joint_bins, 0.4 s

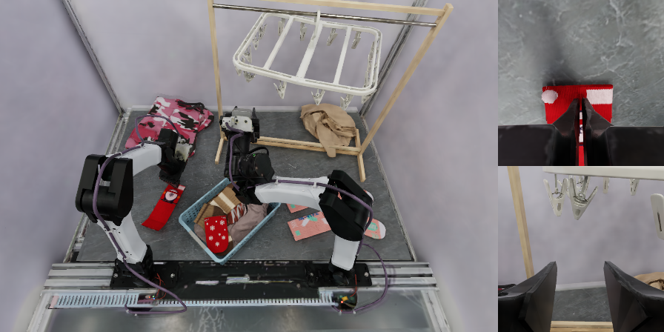R joints 61 104 71 82 58 -47, 348 -4 385, 91 -11 39, -13 -99 3, 45. L joints -8 102 62 -34 3 11, 329 253 23, 26 -9 -96, -33 -94 0, 1. Camera -193 1 891, 57 -2 -82, -1 -100 2

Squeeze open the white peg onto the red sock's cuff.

128 128 128 128 128 128 137 129 71 106 139 136 126 2
